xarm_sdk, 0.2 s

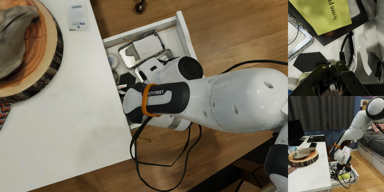R 509 258 -84, 5 39 -92, -79 58 20, 41. Camera 426 294 1004, 9 -5 -99, -51 -86 0
arm.set_servo_cartesian([509.4, 258.0, -83.6, 167.4, 20.0, -130.4])
arm.set_gripper_position(395)

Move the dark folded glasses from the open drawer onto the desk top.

arm.set_servo_cartesian([515.8, 269.1, -107.1, 167.5, 20.2, -130.3])
arm.set_gripper_position(405)
